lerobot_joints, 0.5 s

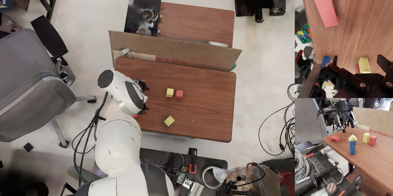R joints 37 34 -16 -117 -24 139 122, 547 134 77, 5 -41 -91, 98 18 -3, 88. Camera 314 94 1239, 20 4 -98, 18 -98 0
{"j1.pos": 37.2, "j2.pos": 33.6, "j3.pos": -16.5, "j4.pos": -116.9, "j5.pos": -24.4, "j6.pos": 139.4, "j7.pos": 122.2, "grip.pos": 100}

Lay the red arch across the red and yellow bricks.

{"j1.pos": 29.0, "j2.pos": 25.6, "j3.pos": -6.4, "j4.pos": -129.9, "j5.pos": -13.9, "j6.pos": 152.0, "j7.pos": 108.0, "grip.pos": 100}
